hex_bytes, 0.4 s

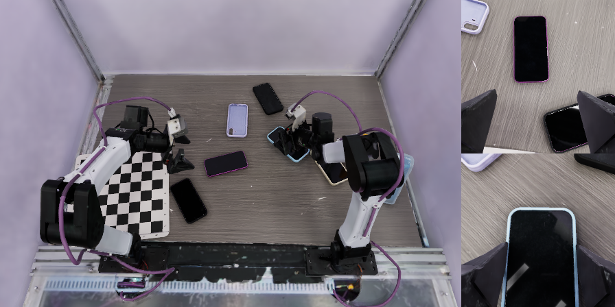R 168 931 599, -60 47 64, 74 4 67, 75. L -147 812 471, 86 48 18, 22 -4 -97, 89. Camera 956, -2 87 50, 100 2 0

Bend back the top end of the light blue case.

9BF69174293E80874B9D087F8409B76708428D2003
